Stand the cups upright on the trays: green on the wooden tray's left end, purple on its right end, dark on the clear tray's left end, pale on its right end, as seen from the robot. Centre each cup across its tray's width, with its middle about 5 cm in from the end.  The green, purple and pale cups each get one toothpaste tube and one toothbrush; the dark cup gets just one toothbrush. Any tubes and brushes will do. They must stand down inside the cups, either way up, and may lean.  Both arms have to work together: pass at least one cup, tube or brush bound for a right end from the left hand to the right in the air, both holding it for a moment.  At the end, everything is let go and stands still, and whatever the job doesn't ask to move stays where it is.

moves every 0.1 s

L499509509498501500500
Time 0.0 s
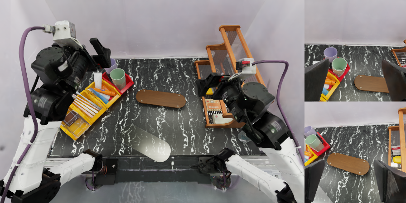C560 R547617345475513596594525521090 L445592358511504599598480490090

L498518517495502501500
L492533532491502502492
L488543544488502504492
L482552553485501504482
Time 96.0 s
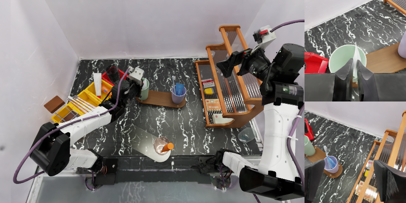C560 R567610365456518588590501545090 L480660374544521587588508453002

L500512503
L500511503
L499512502
L499514502497500502532
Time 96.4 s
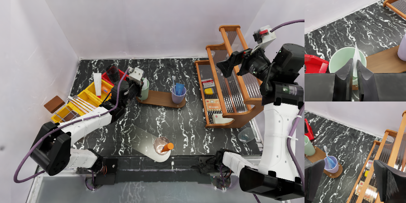C560 R567610365456518588590501545090 L480659375545517588588508454004

L499516501497500502532
L499516501496500503527
L498517499496500503500
L498515498496500503500
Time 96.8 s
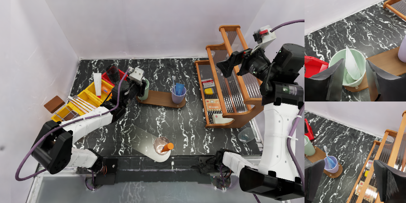C560 R567610365456518588590501545090 L481659375545516588588508454033

L498514498496500503500
L498514497495500503500
L492512489494499504500
L486509481493498505500
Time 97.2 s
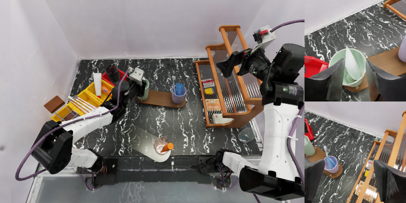C560 R567610365456518588590501545090 L480659375544517588588509454033

L474505467489495504500
L463501458487491503500
L448496466483480498500
L438490479482470492500
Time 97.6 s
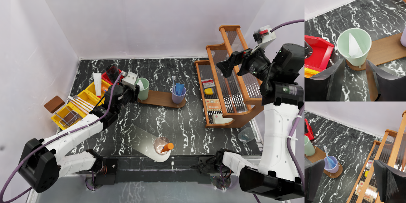C560 R567610365456518588590501545090 L470660364536528589592506461033

L431498493479462490500
L428503501477457490500
L427503503477455489500
L429504501477455489500
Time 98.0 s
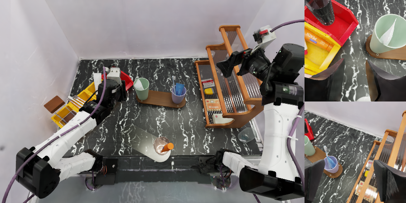C560 R567610365456518588590501545090 L450663364504548588600494499033

L429504500476455489494
L430504497477455490494
L431503496477455490493
L433503494477456491500
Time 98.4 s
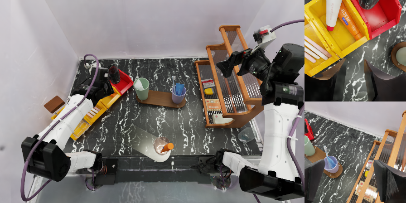C560 R567610365456518588590500545090 L429667366475569568590491543026

L434503493476456491500
L435503491476456491500
L436502491476456492500
L437502491477456492500
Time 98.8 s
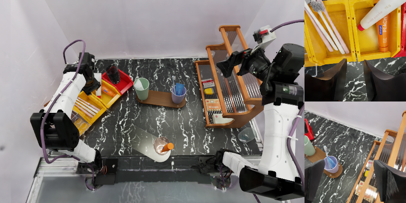C560 R567610365456518588590501545090 L408670368460585533563500578026

L441504495480460493500
L444506498483463493500
L458514496487473495500
L470520495490481497500
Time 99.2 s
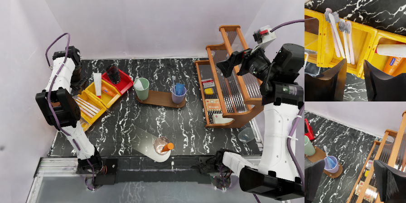C560 R567610365456518588590501545090 L391677371459591504534511593026

L487517490493490498500
L495510491496495499500
L498501493499497500500
L498498494
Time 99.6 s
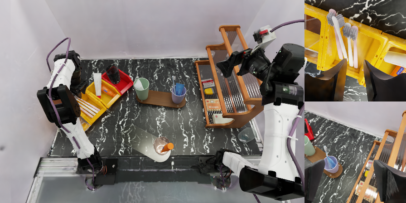C560 R567610365456518588590500545090 L389683368461592496530517594026

L497494496501497501500
L497493497502497501500
L497493497502497501500
L497492497502497501500
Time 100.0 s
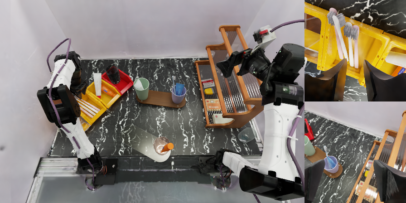C560 R567610365456518588590500545090 L389683368461592495530518594026

L497491498502498501500
L497491499
L498491499
L499492500
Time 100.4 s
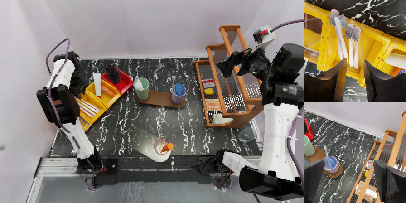C560 R567610365456518588590500545090 L389683368461592495528517594026

L499492501
L499493501
L499496501
L499498501
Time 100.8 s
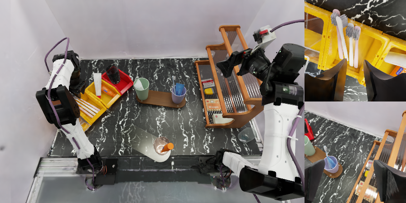C560 R567610365456518588590500545090 L389682368460592497528516595026

hold
hold
hold
hold
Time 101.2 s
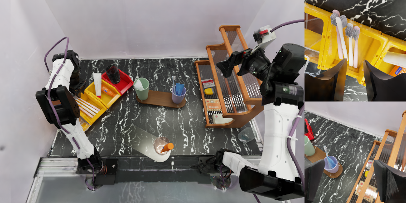C560 R567610365456518588590500545090 L389681368460592497528515595026

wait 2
L498509503498500501500
L497517507497501503500
L496527510496501503500
L497538513495501502500
L496542510495501501500
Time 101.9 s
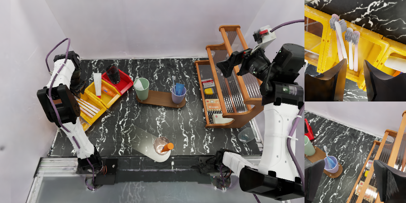C560 R567610365456518588590500545090 L387685369458591495527518594026

L495541506496501500500
L498534502497501499500
L501531499497500498500
L501526499497500498500
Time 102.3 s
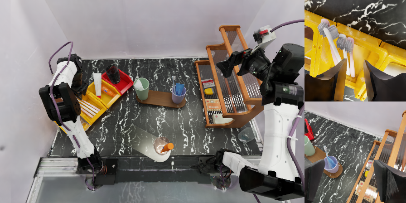C560 R567610365456518588590500545090 L387690370458591494527518594026

L501523498497500498500
L501521498497501498500
L502520498496501498500
L502520498496501498500
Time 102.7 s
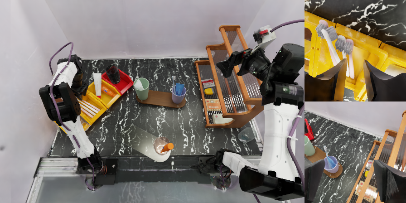C560 R567610365456518588590500545090 L387691370458591495527518595026

L502519498496501498500
L502518497496501498500
L502513498497501498500
L502507499
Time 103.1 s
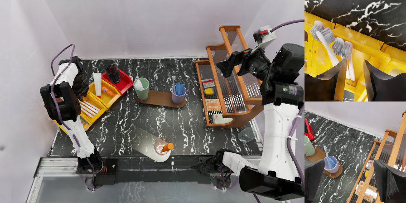C560 R567610365456518588590500545090 L387693370459591493528520594026

L502507499
L502501500
L501496500
L502497502
L502499504
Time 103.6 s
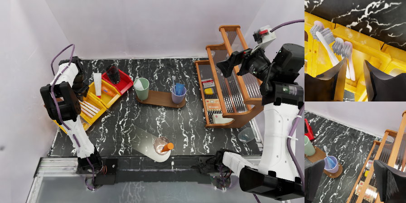C560 R567610365456518588590500545090 L387693370459591492528521594026

L501499505
L502498504
L502498503
L502498504
L502498504
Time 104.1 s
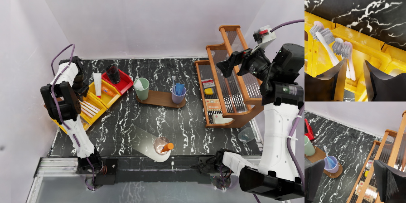C560 R567610365456518588590500545090 L387694370459591492529522593026

L502498503
L502498503
L502498503
L501498503
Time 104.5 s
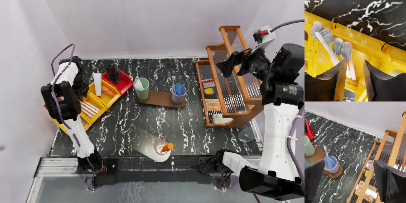C560 R567610365456518588590500545090 L387694370459591491529522593026

L501498503
L501498503
L501498503
L500499502
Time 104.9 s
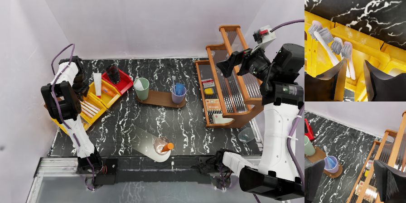C560 R567610365456518588590500545090 L387693370460591491529522593026

L500499502
L500499502
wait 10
L504501501502500501500
L509503501503499501500
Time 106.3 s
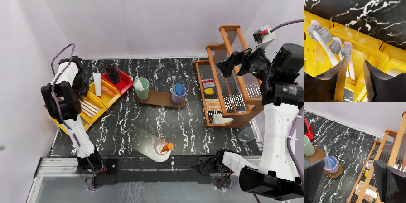C560 R567610365456518588590500545090 L387693370460591492528521594026

L508507500
L507511498502500501500
L504513497500500500500
L502515495
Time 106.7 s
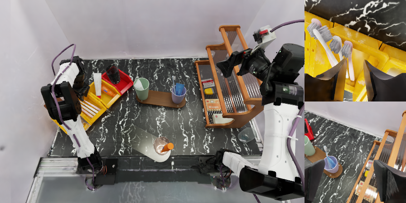C560 R567610365456518588590500545090 L387694371458591493527520594026

L502514495
L502514495
L503514496498500498500
L503514496498500498500
L503514496498500498500
L503514496498500498500
L503514496498500498500
L504514496498500498500
L501511496497500498500
L498507496496500497500
L499505498497500498500
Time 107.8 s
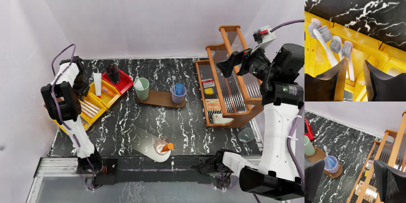C560 R567610365456518588590500545090 L387694371458591493527520594026

L500504500
L500504500499501498484
L500504500499501498484
L500505499499501499488
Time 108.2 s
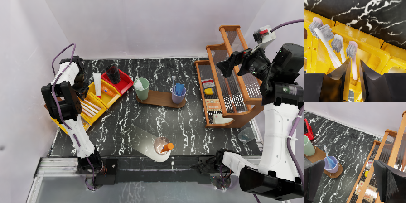C560 R567610365456518588590500545090 L388693370459591491528522594011

L499506502
L499506502
L499506502
L499506502
L505500503502500499500
L510493504
L510497501502500499506
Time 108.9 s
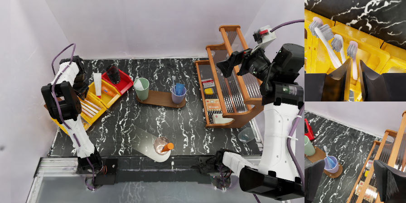C560 R567610365456518588590500545090 L388693371459591492527521594010

L509501497500500499507
L508502493498501499506
L506502490497501499500
L505502488496501499500
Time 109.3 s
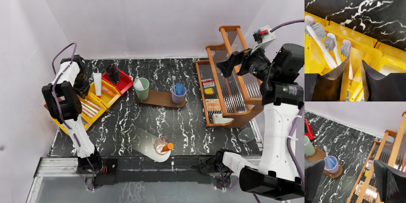C560 R567610365456518588590500545090 L389693373459591495527518595016

L505502487496501499500
L505501487496501499500
L505501488496501499500
L504500489497501499500
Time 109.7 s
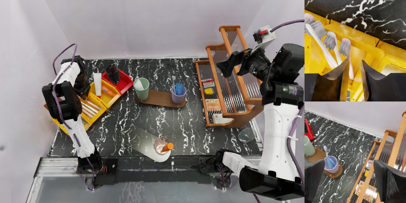C560 R567610365456518588590500545090 L389694372459591493527519594016

L503499491
L501498494
L500496498
L499495499
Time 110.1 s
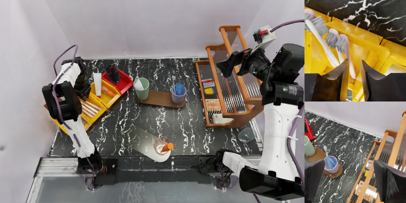C560 R567610365456518588590500545090 L390695370460591492528520594016

L499495499
L499495499
L499496499
L499497499
hold
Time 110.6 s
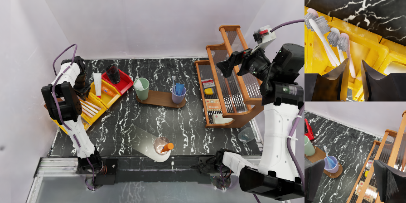C560 R567610365456518588590500545090 L390693370460591493528519594016

hold
hold
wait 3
L500499497
L501499493
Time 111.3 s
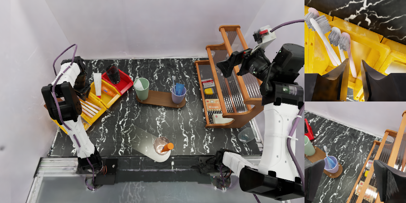C560 R567610365456518588590500545090 L390693369460591492528520594016

L501499494
L501499496
L496504500
L492510500
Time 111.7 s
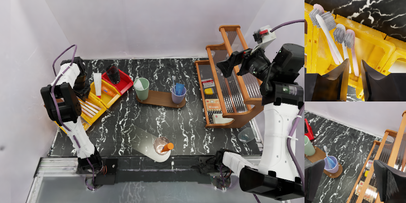C560 R567610365456518588590500545090 L391693368460591492529521593016

L494513500
L496513501
L496510503
L496506504
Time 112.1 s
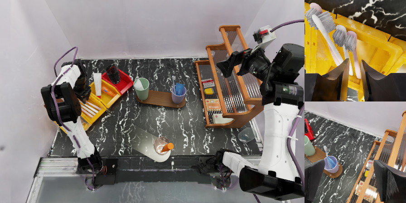C560 R567610365456518588590500545090 L390695367460591491529522593016

L496504504
L496504503
L497504503
L497504503
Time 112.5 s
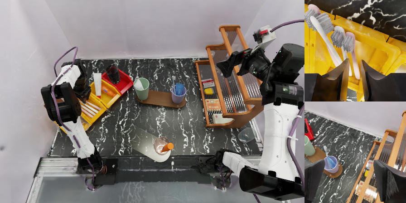C560 R567610365456518588590500545090 L390696367460591492529521593016

L497503502
L497503501
L498502500
hold
